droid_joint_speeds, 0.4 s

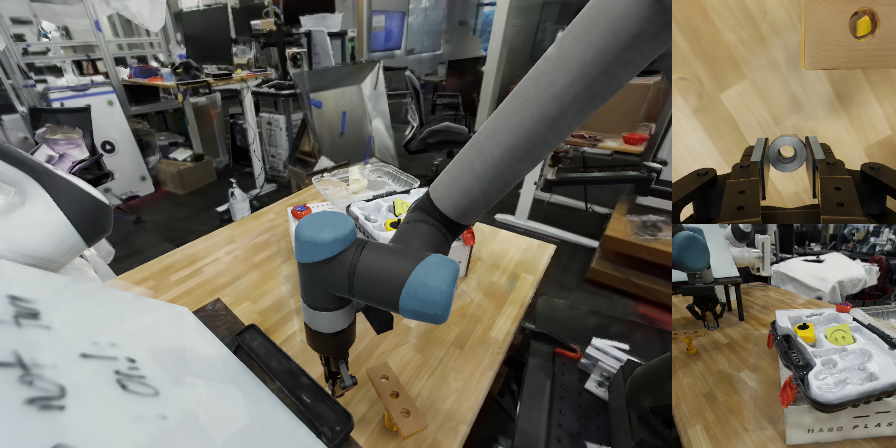R joints -174 -66 125 -149 -90 131, 461 179 65, 0 0 -100, -82 58 0, 22. Camera 265 450 559, 48 -72 -50, -85 -53 -4

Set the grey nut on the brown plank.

[0.04, -0.52, 0.27, 0.25, 0.00, 0.04, 1.00]
